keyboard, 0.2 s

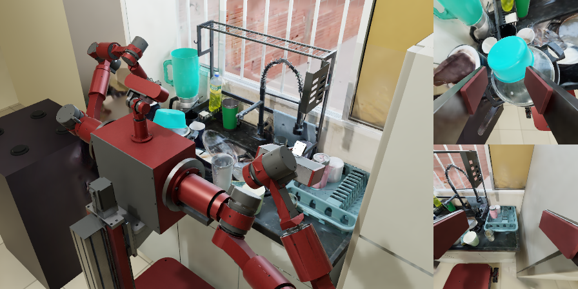R 248 634 858, 58 37 72, 78 1 -63, 92. L -268 805 1543, 24 84 49, 64 24 -73, 47. Camera 1125, 0 56 83, 100 0 0

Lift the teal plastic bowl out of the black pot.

R> x1 L> d12 f29 s12 i5 e13 j10 x2
